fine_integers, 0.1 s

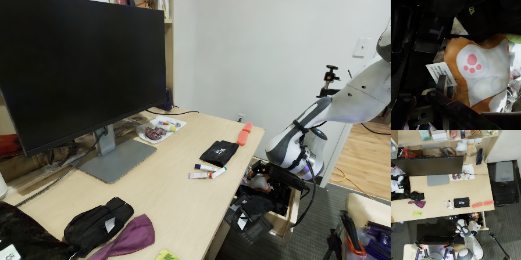R 415 -398 -142, 43 -8 -90, 84 41 36, 88. Camera 270 377 468, 49 -74 -46, -82 -57 5
41456,-39764,-14161,14949,22659,2389,8760

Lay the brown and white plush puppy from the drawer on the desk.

41758,-39925,-15674,14946,22921,2381,8760
